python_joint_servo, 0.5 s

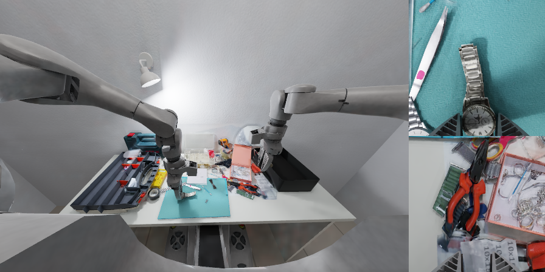R joints 18 -68 -106 -124 11 -57 78, 189 -269 155, 0 0 -100, 100 -4 0, 26. L joints -28 38 131 -124 -76 58 -12, 116 149 36, -1 1 -100, -100 -5 1, 33. Base. Camera -238 24 585, 86 0 -50, 0 -100 0
right.servo_j([0.315, -1.194, -1.854, -2.171, 0.190, -0.991, 1.368])
right.gripper.move(0.026)
left.servo_j([-0.483, 0.665, 2.293, -2.163, -1.324, 1.005, -0.214])
left.gripper.move(0.033)
base.move(0.000, 0.000, 0.000)

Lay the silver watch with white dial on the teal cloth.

left.servo_j([-0.462, 0.656, 2.296, -2.154, -1.319, 0.998, -0.196])
left.gripper.move(0.045)
